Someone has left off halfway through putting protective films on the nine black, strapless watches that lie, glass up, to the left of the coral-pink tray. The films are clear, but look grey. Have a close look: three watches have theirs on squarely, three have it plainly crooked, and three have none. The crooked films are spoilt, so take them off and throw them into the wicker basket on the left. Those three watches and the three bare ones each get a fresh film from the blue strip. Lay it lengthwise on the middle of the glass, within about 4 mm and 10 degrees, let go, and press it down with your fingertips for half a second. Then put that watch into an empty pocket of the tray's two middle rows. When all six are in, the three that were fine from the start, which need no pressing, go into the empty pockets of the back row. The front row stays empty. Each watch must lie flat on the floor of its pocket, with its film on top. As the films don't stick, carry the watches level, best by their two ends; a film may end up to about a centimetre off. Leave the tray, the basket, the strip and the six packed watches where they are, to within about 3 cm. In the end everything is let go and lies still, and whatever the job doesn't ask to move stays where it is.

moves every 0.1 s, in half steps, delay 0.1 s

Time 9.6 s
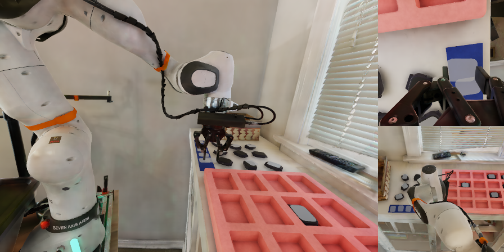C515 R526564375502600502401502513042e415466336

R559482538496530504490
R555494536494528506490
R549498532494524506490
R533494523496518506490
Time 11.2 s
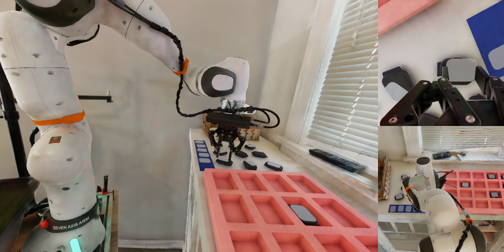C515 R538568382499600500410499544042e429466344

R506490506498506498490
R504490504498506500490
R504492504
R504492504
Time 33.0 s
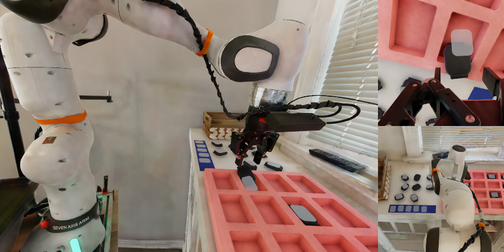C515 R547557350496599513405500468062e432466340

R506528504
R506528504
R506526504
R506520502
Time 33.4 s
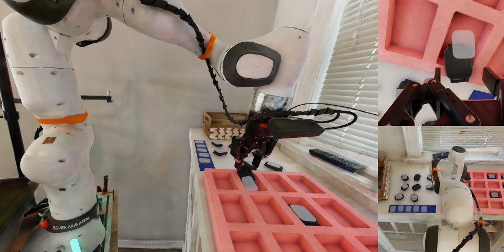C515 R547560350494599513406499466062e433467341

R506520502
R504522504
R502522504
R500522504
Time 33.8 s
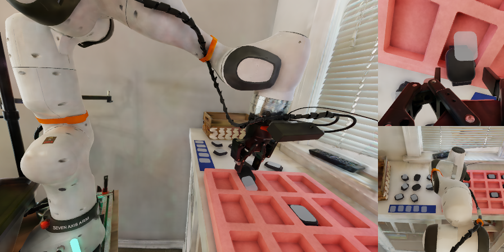C515 R547562350493599513406498466062e434467341

R500520504
R502518502
R502514502
R502512502
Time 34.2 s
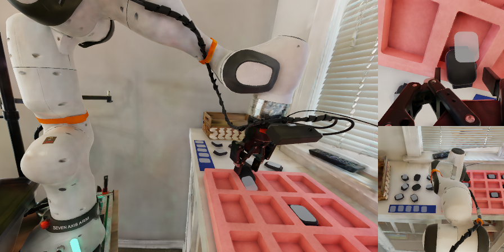C515 R547563350493599513406498466062e435467341

R502510502500500496460
R502510502500500496460
R502510502500500496460
R502508502500500496460
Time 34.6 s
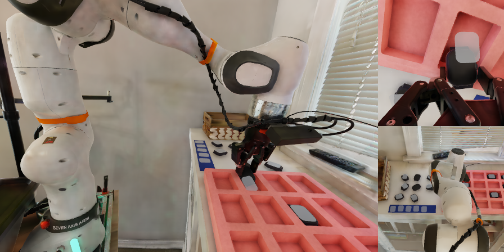C515 R547563350493599513406498465044e435467341

R502508502500500496460
R502508502500500496460
R502508502500500496460
R502508502
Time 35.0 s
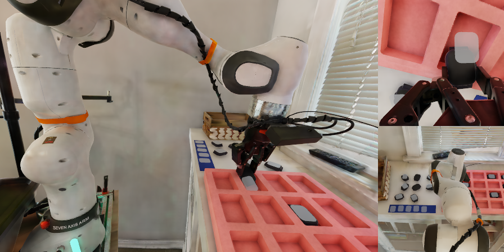C515 R547563350494599513406499466044e435467341

R502508502
R502508502
R502508502
R502508502
R502508502
R502508502
R502508502
R502508502
R502508502
R502508502
R502508502
R500504502
R500500500
R502498500500506498490
R504498500500512498490
R508498498500522498490
R510498498500530498490
R510498498500534498490
R510498498500536498490
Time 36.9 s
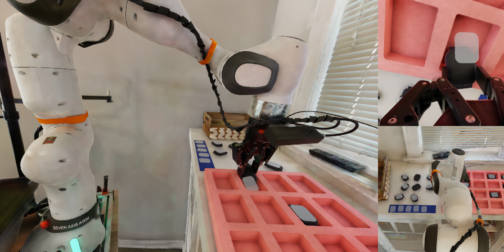C515 R548563350496599514403499475044e434467341

R508498498500534498490
R506498498500530500490
R502500498500522500490
R502500498500516500490
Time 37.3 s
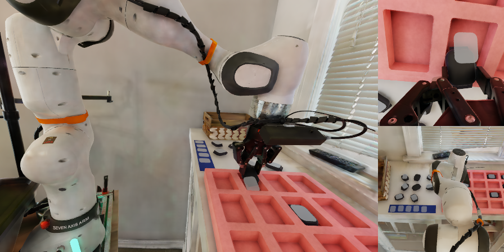C515 R550563350498599514401499486044e434467341

R500500500500510498490
R500500500500508498490
R500500500500508498490
R500500500500508498490
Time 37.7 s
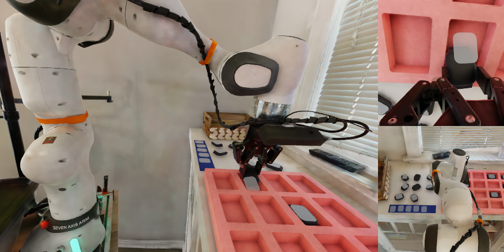C515 R550563350498599514401499490044e434467341

hold
hold
hold
hold
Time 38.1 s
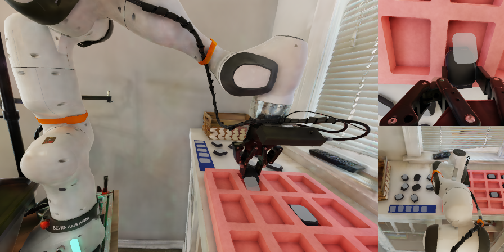C515 R550563350499599514400500492044e434467341

hold
hold
hold
hold
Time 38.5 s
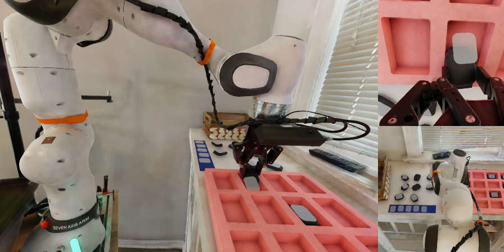C515 R550563349499599514400500493044e433467341

R498496504
R498494508
R498488512
R495484518
R495482522
R493480524
R493478522
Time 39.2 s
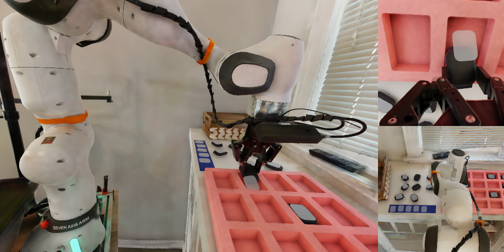C515 R550562352500599514400501493044e433466341

R491478522
R491474522
R491472522
R489468530
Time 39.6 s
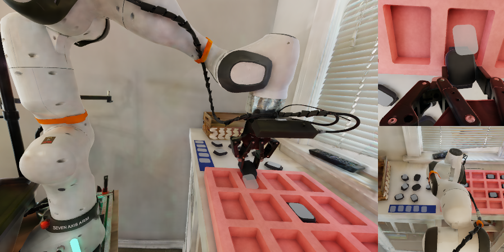C515 R550560355501599514400502493044e432466341

R487462536
R480466551492498508490
R474470565484496509490
R468478577474496513490
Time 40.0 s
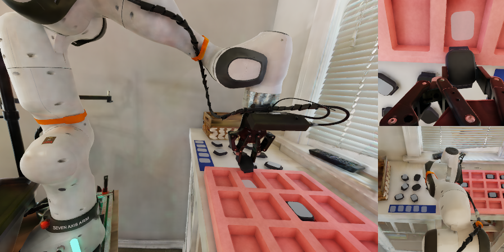C515 R548558363500599514400501493044e431466342

R467482579466498513490
R476484551472498511490
R483494545468500511490
R487504538466500511490
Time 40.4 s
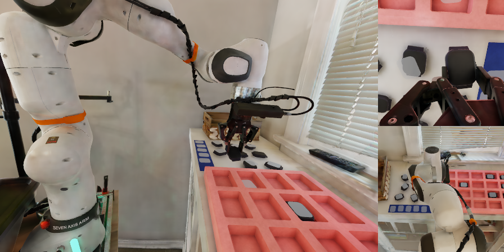C515 R543557375497600503400497492044e431466344

R493506526470500511490
R500522512470500511490
R506530494470502511490
R511532484470502511490
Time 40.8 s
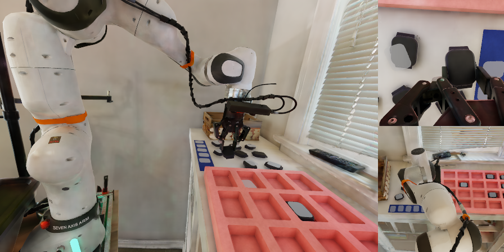C515 R540561382494599490401493493044e434467348

R513520482476502509490
R513514484476502507490
R513508484474502507490
R511506484474502507490
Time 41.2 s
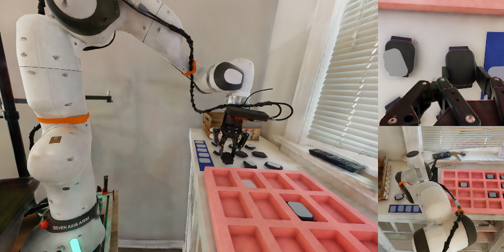C515 R540566381491598482401490494044e438468351

R510504486474502507490
R511504484470502509490
R511504484466502511490
R513500484468502509490
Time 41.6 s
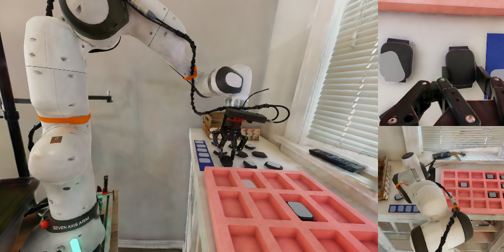C515 R540569381488595472401487497044e442469354

R514498486472502507490
R515496484474504507490
R515492484480502505490
R515492484484502505490
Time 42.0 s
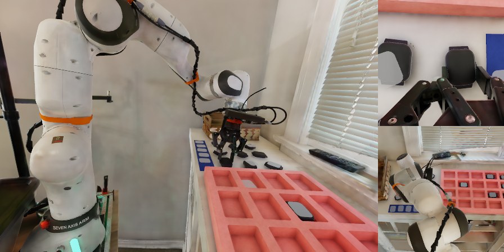C515 R540571381486592464401484499044e445471357

R515490484486502504490
R513490484488502504490
R513490484488500504490
R513490484488500502490
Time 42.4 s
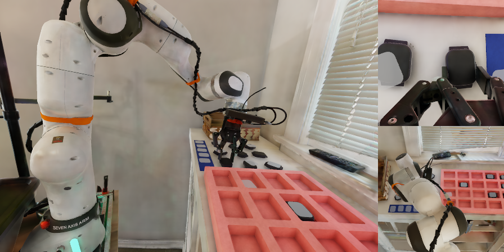C515 R540571381485591462401483500044e447471358

R510490486490500502490
R508492492494500502490
R504492494
R502494496
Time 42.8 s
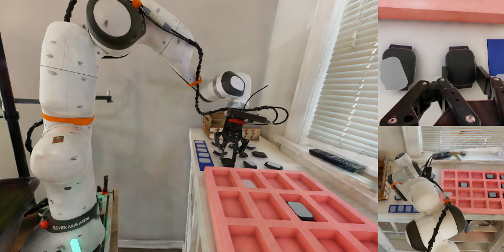C515 R542570380484590459402482500044e448472359

R500498498
R498500498
hold
hold
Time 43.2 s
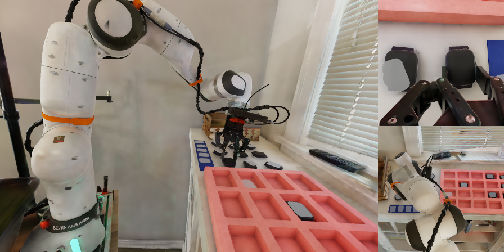C515 R542569379484589458402482501044e449472359

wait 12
R500502500
R502504502
R502508502
R502510502
R504512502
R504512502
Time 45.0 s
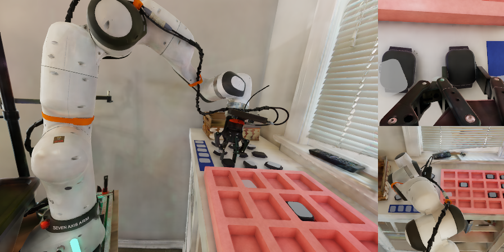C515 R541570379483589458402482500044e449472359

R506510502
R506508504
R508506504502500498516
R508506504502500498516
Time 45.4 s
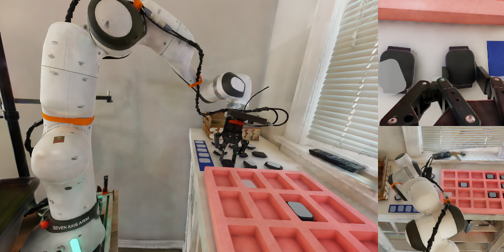C515 R541571379483589458402481500044e449472359

R508506504502500498516
R506506502502502498510
R504506502
R502504500
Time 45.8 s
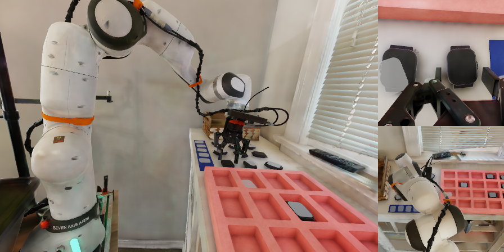C515 R542571379484590459402482500060e449472359

hold
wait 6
R500500504
R500500504
hold
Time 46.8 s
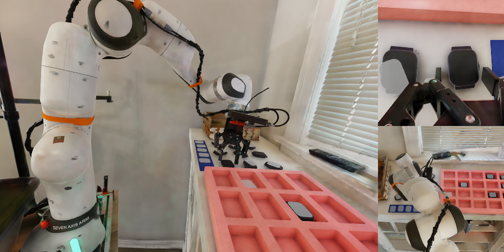C515 R542572379484590459402483501060e449472359

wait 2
R500488502
R500476502
R500458502
R498442500
R492438498502510504500
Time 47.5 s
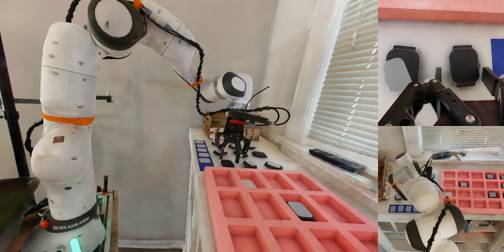C515 R543569380485590460401484501060e449472359

R488440498504522506500
R488446496508536506500
R492452492510546508500
R497458484510550508509
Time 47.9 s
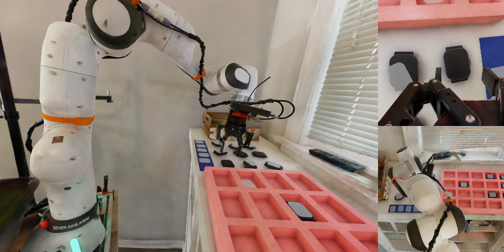C515 R542562380478592467403482515060e449472358

R501464480512552508509
R505474476512554508507
R507480474512554506500
R507484472510554506500
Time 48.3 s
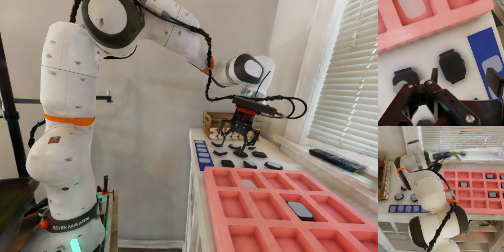C515 R543559377470593480409479536069e450472356

R505486472510554506500
R503488474512554504500
R503490474512552504500
R503492474512552502500
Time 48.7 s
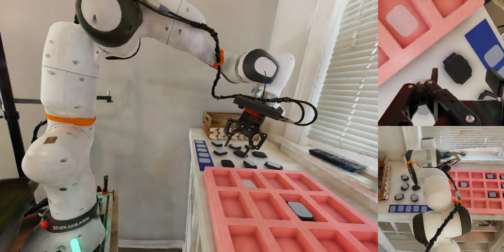C515 R545558372465594498425474561069e452473353

R503492472512552500500
R503494472512554496500
R501496472512554494500
R495496474512554494500
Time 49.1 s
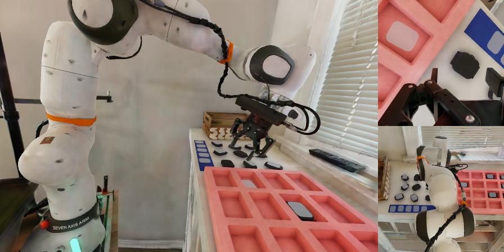C515 R548558368468594513445470578069e451472350

R491496474514552492500
R487498476512552492500
R485500478512548492500
R480500485508536494500
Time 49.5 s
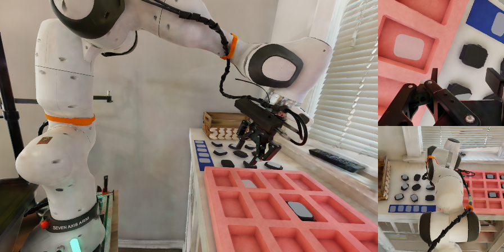C515 R550558363477594527466466588069e447470346

R480502489508534492500
R482504493508534492500
R482506493508532492500
R480506493508538492500
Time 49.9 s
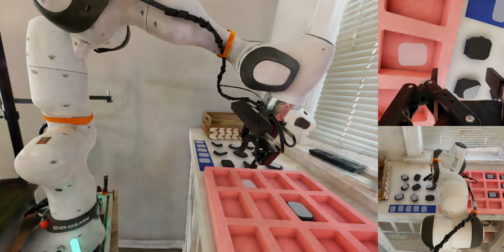C515 R551559361485593533479465591069e443469344

R480506495508544490500
R478504499506538490500
R474502501506530492500
R474500505504518496500
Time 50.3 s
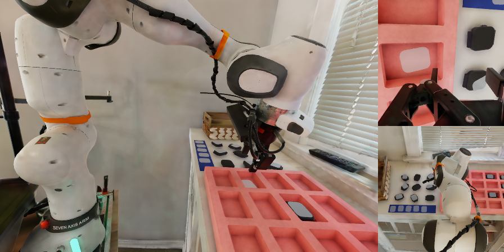C515 R552561360497593537496463593069e438467342

R476498505504510498500
R480496505
R482496505
R484496503
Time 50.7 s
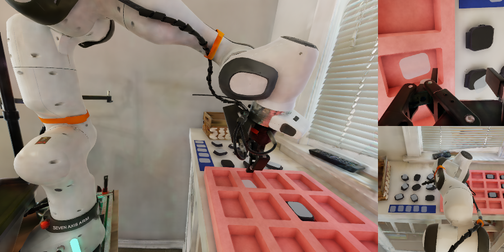C515 R551561360500592539502461592069e434467341

R484496503
R486496504
R490496504
R494498504
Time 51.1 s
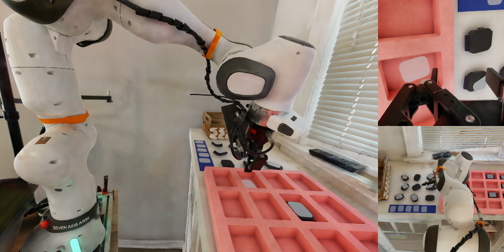C515 R549560360500592539502461592069e433466341

hold
hold
hold
hold
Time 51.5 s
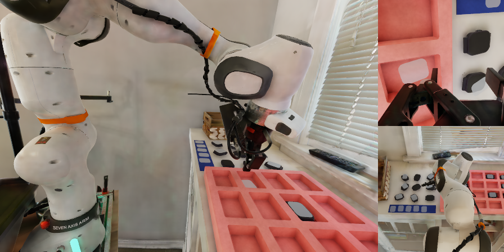C515 R548560361500592540502460592069e432466340

hold
R502502498
R502502496
R502502496
R502502496
R502502496
R502502496
R502502496
R502502496
R502502498
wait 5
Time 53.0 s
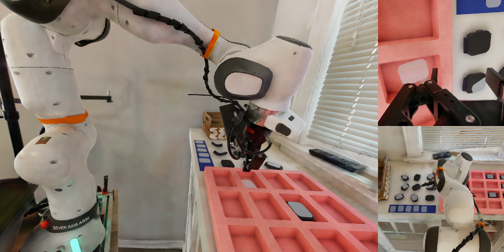C515 R548561361500592539502461592069e432466340

hold
R506504502498496500500
R510508506498494500500
R508514506498494500500
R506518506
R504520504
R504520502
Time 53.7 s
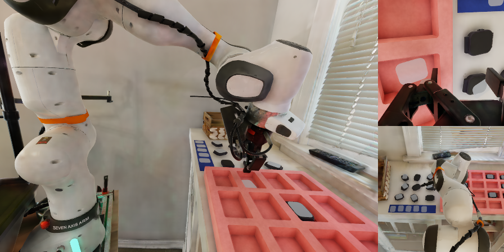C515 R549563362499592538501462592069e434467341

R502520504
R500522504
R498522506
R496522506
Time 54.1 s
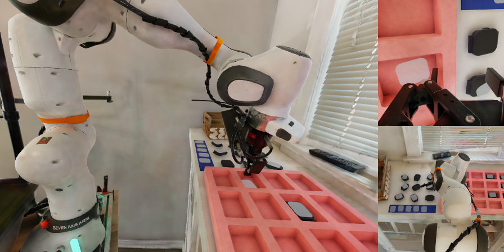C515 R550565362499593537501463593069e435467342

R494518508504496498500
R494516508504496498500
R494514508506496498500
R494512508506496496500
